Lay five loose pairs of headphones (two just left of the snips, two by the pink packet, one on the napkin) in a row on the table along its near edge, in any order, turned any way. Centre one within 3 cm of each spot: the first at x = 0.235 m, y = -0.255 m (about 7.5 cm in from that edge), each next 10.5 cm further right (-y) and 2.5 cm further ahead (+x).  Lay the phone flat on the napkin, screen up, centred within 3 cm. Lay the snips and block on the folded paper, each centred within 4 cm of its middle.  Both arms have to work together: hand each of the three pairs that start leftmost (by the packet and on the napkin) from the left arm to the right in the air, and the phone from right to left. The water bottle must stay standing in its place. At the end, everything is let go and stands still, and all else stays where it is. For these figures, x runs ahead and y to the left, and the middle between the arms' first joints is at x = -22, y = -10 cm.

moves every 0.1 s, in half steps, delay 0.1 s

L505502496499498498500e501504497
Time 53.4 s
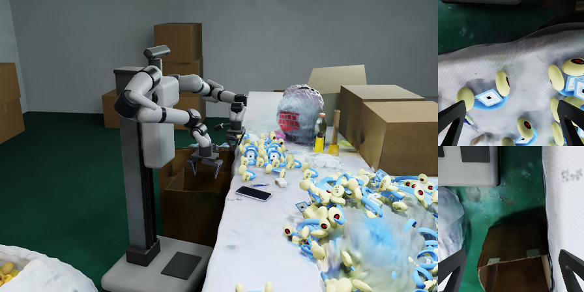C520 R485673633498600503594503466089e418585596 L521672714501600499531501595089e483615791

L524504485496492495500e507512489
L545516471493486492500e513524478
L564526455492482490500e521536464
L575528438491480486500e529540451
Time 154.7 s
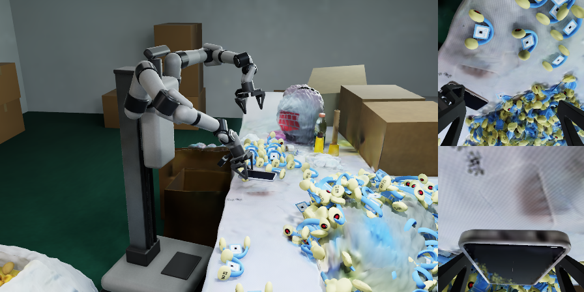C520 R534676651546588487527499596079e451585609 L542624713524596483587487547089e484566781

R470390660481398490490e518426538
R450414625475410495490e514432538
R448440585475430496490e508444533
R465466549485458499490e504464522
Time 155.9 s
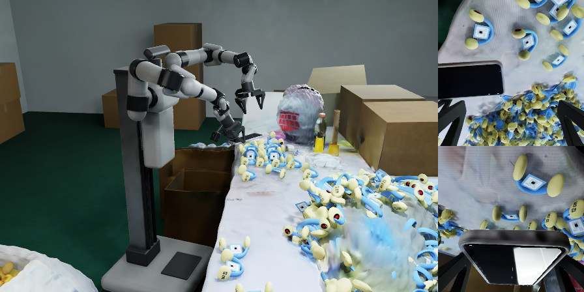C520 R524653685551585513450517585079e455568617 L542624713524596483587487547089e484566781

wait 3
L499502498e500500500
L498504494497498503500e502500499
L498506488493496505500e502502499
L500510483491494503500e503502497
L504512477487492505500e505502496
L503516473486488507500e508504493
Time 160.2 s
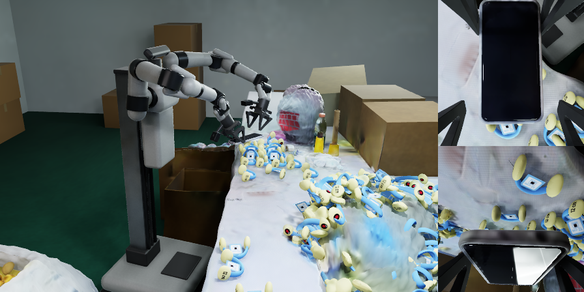C520 R524653685551585513450517585079e455568617 L542641698468589469450512586089e494571770

L499518496500498496500
L497530492501498491500
L492526490500500494500
L484518485
L485518482
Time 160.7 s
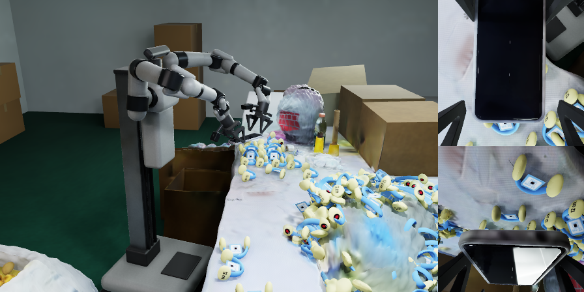C520 R524653685551585513450517585079e455568617 L543646698472591469448513584089e494571770

L484520485
L484512485
L482512487
L484512487
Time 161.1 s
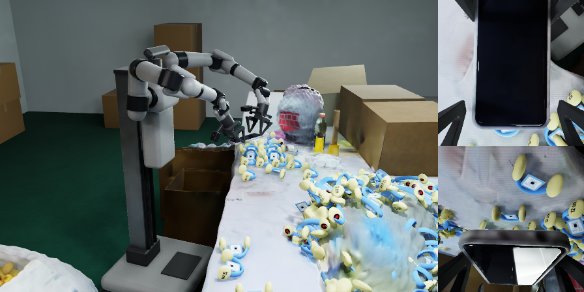C520 R524653685551585513450517585079e455568617 L543647697473591469448513584089e495571769

L482514485
L482514485
L484512485
L485510488
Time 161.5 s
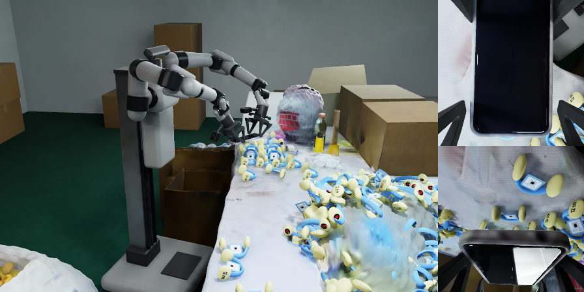C520 R524653685551585513450517585079e455568617 L542649697473591469448513584089e495572769

L485508488
L486506490
L485504488
L485504488
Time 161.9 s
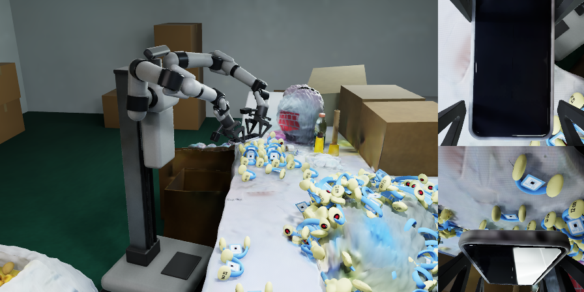C520 R524653685551585513450517585079e455568617 L542650696473591469448513584089e495572769

L485504488
L488504490500504500460
L492504495500502500460
L496502495500502500460
L496500495500502500460
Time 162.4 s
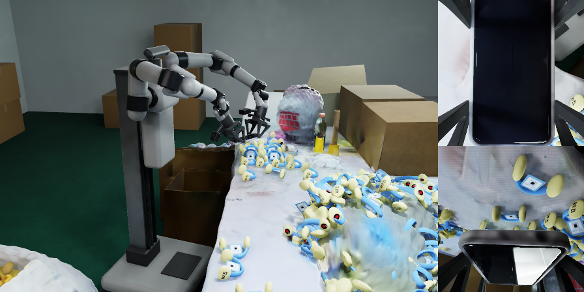C520 R524653685550585513450517585079e455568617 L541650696472591469449513585079e495572769

L497500497500502500460
L497500497
L497500497
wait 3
R501498502500500500514
R501498502500500500512
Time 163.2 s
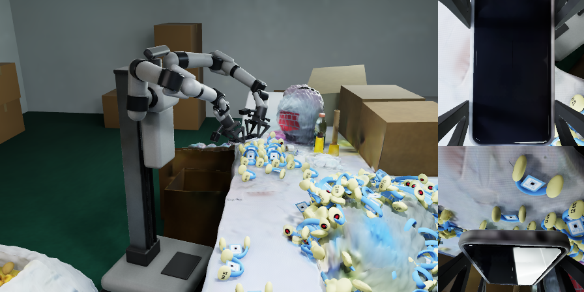C520 R524653685550585513450517585079e455568617 L541651695472591469449513585079e495572769

R501498502500500500511
L505496502
R499502498 L507496506
L507496506
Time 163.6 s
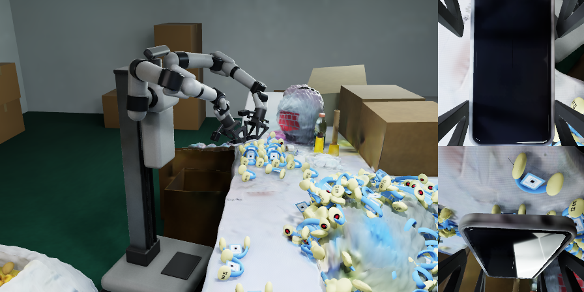C520 R524652685551585513450517585089e454568617 L539652694471591470450513586079e496573769

L506496504
R490484495 L505496502
R480468492 L505496502
R466446489 L503498501
R464432483
R469440486499502498460
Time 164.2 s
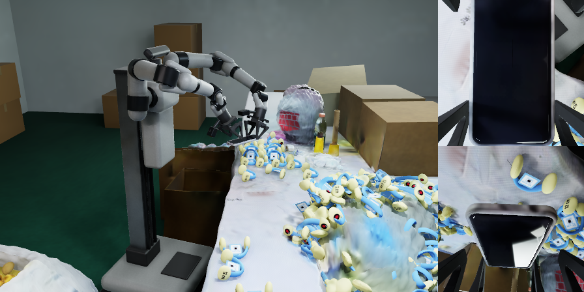C520 R520645685550585513449517585089e450563617 L539652694471591470450513586079e496573769

R475456490500502500460
R485478493500500500469
R495490498500500500490
hold
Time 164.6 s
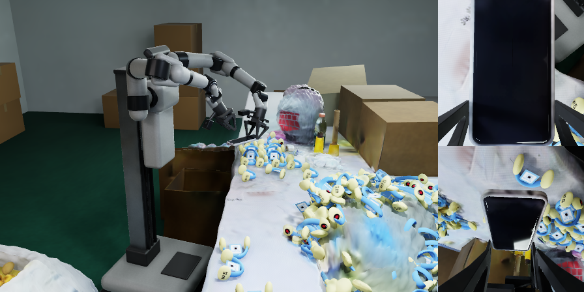C520 R516638683551585512450517585043e444558616 L539652694471591469450513586079e496573769

hold
hold
L503500501498496501490e499500503
L508502505495488504490e496502508
L519504512490476508490e494504513
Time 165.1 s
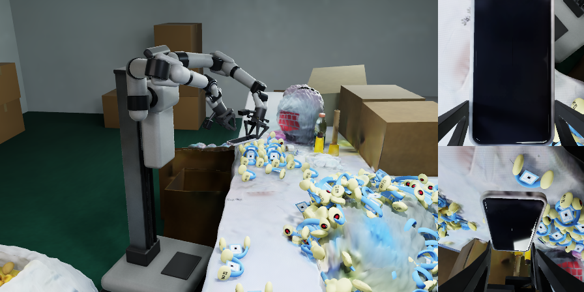C520 R516638683551585512450517585043e444558616 L539651694471590468449514585079e495573769

L531510520485462512490e492508518
L547514534484448514490e489512523
L561522554484436519490e486514526
L571524570482428520490e485514529
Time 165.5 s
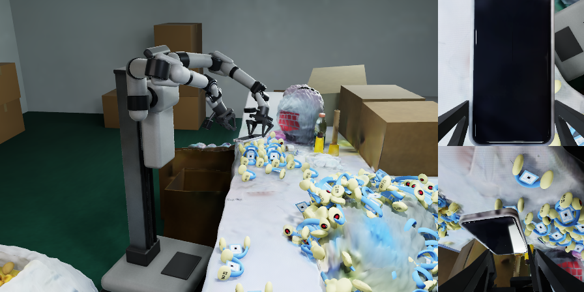C520 R516638683551585513450517585043e444558616 L545651697475583450427517566079e493574773

L581530592482420520490e481514530
L586536615484414519490e478514534
L585544643488408519490e476514534
L579550671491404521490e474510533
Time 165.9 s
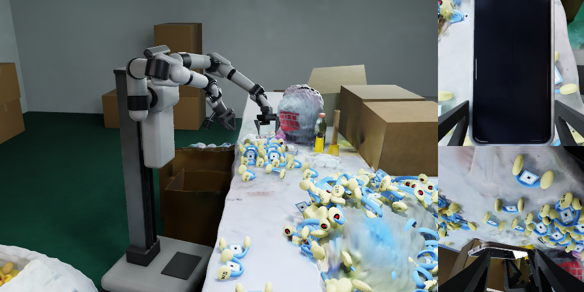C520 R516638683551585512450517585043e443558616 L561655714499572431402511514079e490576779

L567554697495402521490e471508532
L548560721499400522490e471506530
L523558735501400521490e468504529
L499552744505404519490e467500527
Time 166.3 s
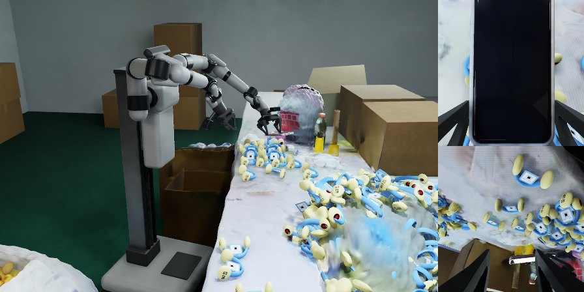C520 R516638683551585512450517585043e443558616 L574665751535571439416496447079e484578785

L470550746508408521490e469498524
L446542740510410520490e470496522
L427532723511416519490e470492517
L413522703511426519490e473492514
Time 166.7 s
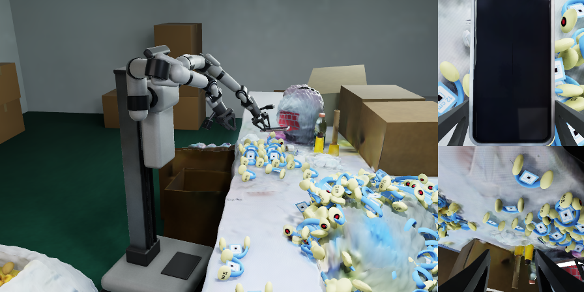C520 R516638683551585512450517585043e443558616 L568673797554579472466490406079e478577789

L405514680511434517490e477492513
L407506656510440515490e478492510
L413500628509450514490e484492508
L425496603507460512490e487494505
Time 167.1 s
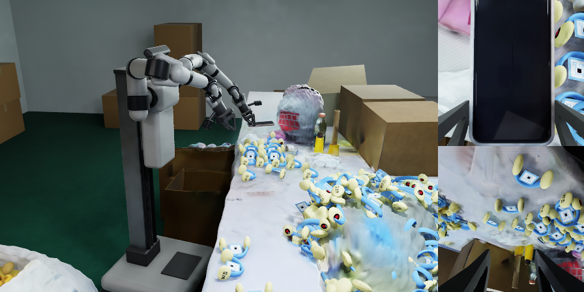C520 R516638683551585513450517585043e443558616 L551676830551586501512495401079e474575792

L444494574505470509490e491496503
L465494549504482505490e494498502
L486496525503492501490e498500501
L495498515
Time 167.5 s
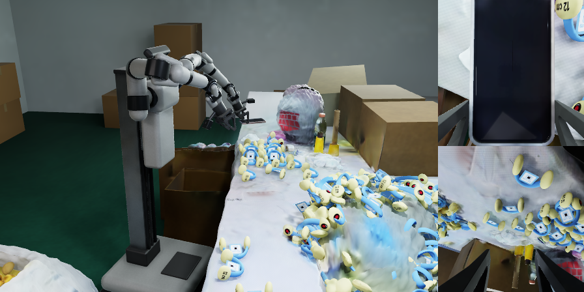C520 R516638683551585513450517585043e443558616 L542675841545588511529498404079e472574792

L496498512
L496496512
L495496510
L498496511
L497496510
L498498505
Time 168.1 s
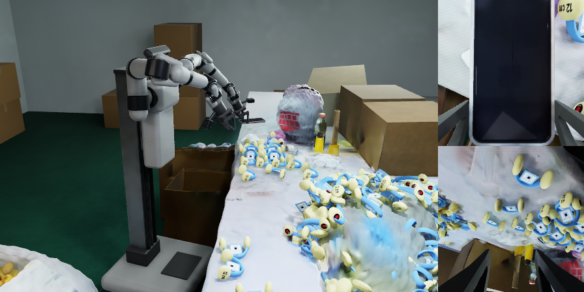C520 R516638683551585513450517585043e443558616 L542675842545588512530498404079e472574792

hold
hold
L500522500
L500542500
L500560500
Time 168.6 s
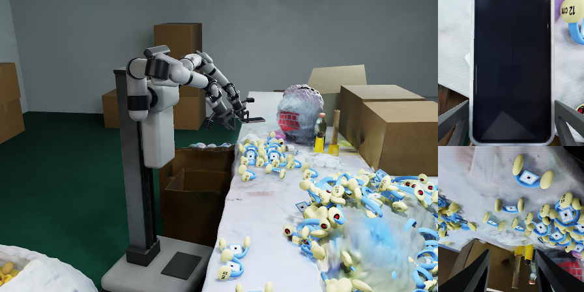C520 R516638683551585513450517585043e443558616 L542675844546588514530499405079e472576792

L498576490
L500574489
L500564494
L504540494
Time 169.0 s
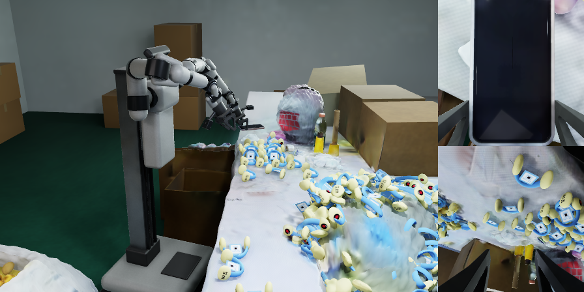C520 R516638683551585513450517585043e443558616 L540688844545588514531500405079e477583792

L506532493
L512528493
L508530497
L505520496
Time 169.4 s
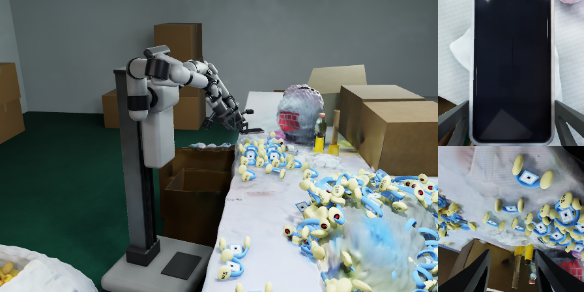C520 R516638683551585513450517585043e443558616 L541693844545588514531500405079e479588791

L505520490
L506518493
L509514497
L507514495
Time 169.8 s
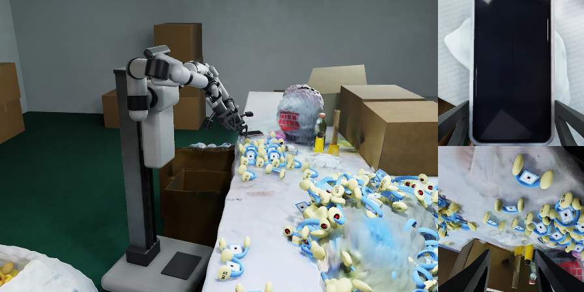C520 R516638683551585513450517585043e443558616 L540697844544589514531500405079e481591791

L506516493
L509516495
L508510493
L506508493
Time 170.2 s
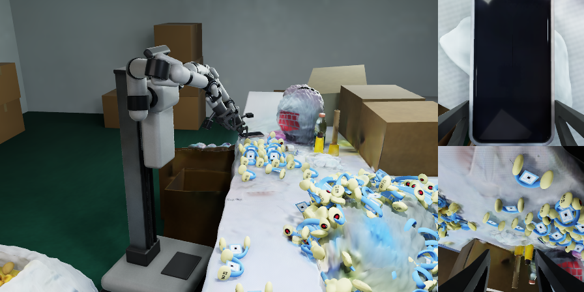C520 R516638683551585513450517585043e443558616 L541699844544589514530500405079e481593790

L504508494
L504508494
L505504496
L505504496
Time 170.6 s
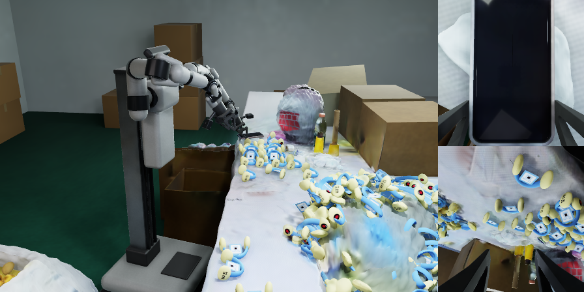C520 R516638683551585513450517585043e443558616 L540700844544589514530500405079e482593790

L505502496
L507502495
L505502496
L504502499
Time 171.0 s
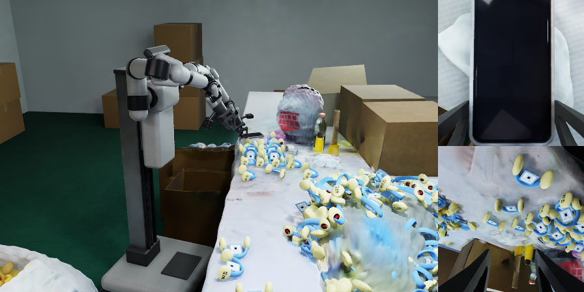C520 R516638683551585513450517585043e443558616 L541700844545588514530500405079e482593790

L500502500
hold
L500500500500500500514
L499502498500502500512
